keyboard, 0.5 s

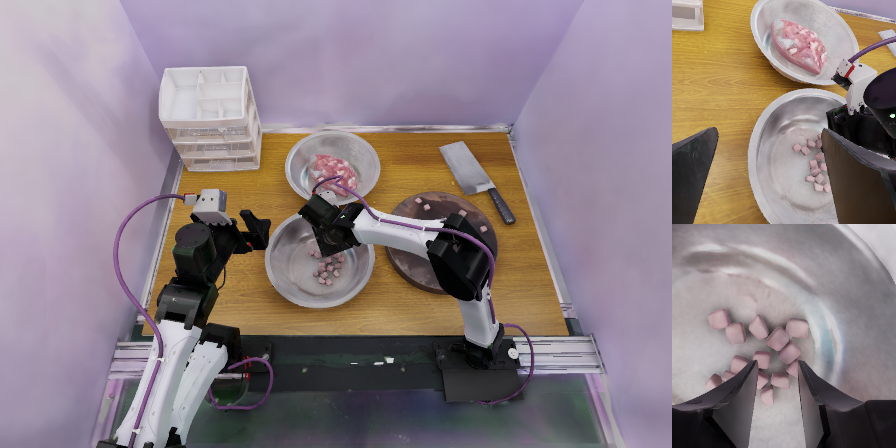R -10 910 448, -17 89 43, 92 -1 38, 32. L -195 717 417, 24 25 94, 94 -30 -16, 86. Camera 965, 0 87 50, 100 0 0

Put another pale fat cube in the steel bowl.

R> d15 r33 w3 k1 x1
